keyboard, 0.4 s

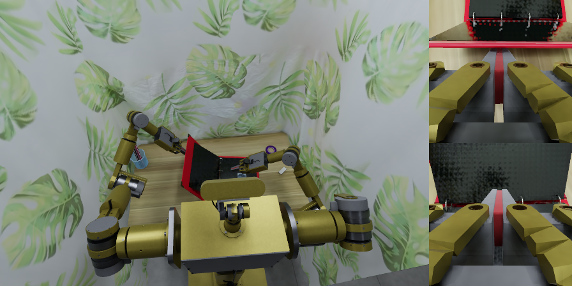R 78 1163 630, -77 63 8, 11 0 99, 0. L -192 1092 701, 57 82 -3, -5 0 -100, 0. Camera 1306, -2 82 57, 100 3 0

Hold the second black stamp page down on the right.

R> d2 r23 s3 q1 l3 L> d17 r5 s1 l1
